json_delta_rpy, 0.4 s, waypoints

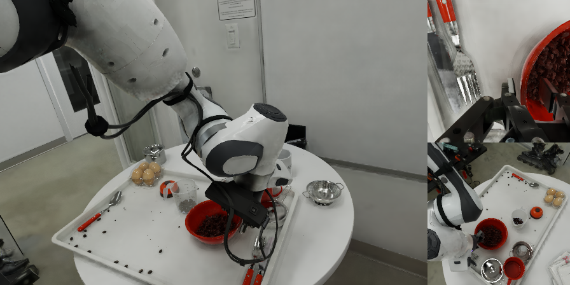R 584 -197 68, -1 33 -94, 0 94 33, 30. Camera 120 -516 576, 72 55 -43, 54 -83 -14

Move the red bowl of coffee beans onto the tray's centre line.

{"arm": {"position": {"x": 1.7, "y": 5.1, "z": -16.1}, "rotation": {"roll": -0.3, "pitch": 0.0, "yaw": 0.0}, "grip": 0.37}}
